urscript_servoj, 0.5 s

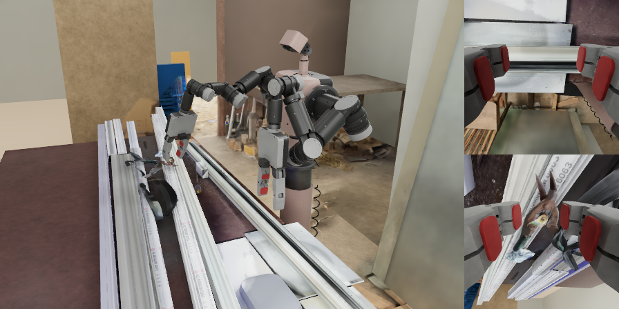R joints -22 117 -132 31 9 -102 110, 547 -320 116, 19 -31 -93, 93 35 7, 65. L joints -148 -73 116 -115 -72 147 -72, 344 423 182, 1 0 -100, 2 -100 0, 106. Camera 946 1678 866, -32 -88 -34, -94 34 0
servoj([-0.3776, 2.0406, -2.3109, 0.5458, 0.1600, -1.7857, 1.9126]) # right
rq_move(99) # right
servoj([-2.5862, -1.2703, 2.0222, -2.0064, -1.2492, 2.5642, -1.2600]) # left
rq_move(0) # left

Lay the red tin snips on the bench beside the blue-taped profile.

servoj([-0.4733, 1.9707, -2.4271, 0.6288, 0.2317, -1.7438, 1.9653]) # right
rq_move(94) # right
